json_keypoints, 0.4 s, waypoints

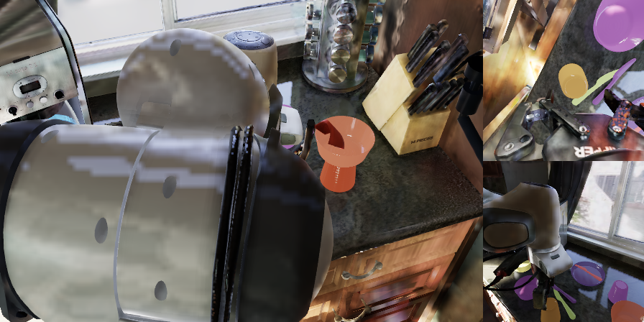R 380 -189 122, 0 1 -100, 86 51 1, 88. Camera -201 -12 860, 67 -20 -72, -29 -96 0
{"arm": {"points": [380.8, -190.4, 242.0, 333.9, -216.2, 121.7, 427.0, -161.2, 122.3]}}

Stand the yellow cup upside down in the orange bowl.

{"arm": {"points": [382.2, -192.9, 181.9, 334.9, -219.9, 62.0, 428.4, -165.4, 61.7]}}
